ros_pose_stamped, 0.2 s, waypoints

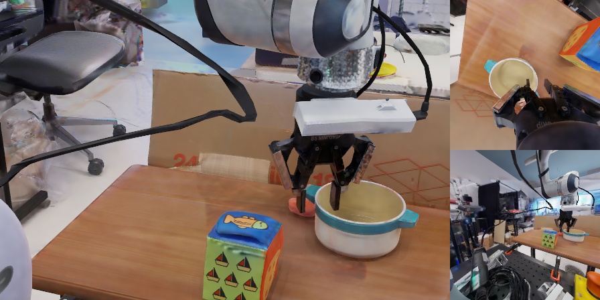R 594 -110 63, 0 0 -100, -49 87 0, 44. Camera -117 -242 467, 85 32 -42, 35 -94 0
pose: {position: {x: 0.5937, y: -0.1103, z: 0.0634}, orientation: {x: 0.255, y: -0.967, z: 0.000, w: 0.001}}
gripper: {position: 0.0440}

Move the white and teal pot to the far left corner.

pose: {position: {x: 0.5945, y: -0.1097, z: 0.0558}, orientation: {x: 0.255, y: -0.967, z: -0.001, w: -0.004}}
gripper: {position: 0.0332}
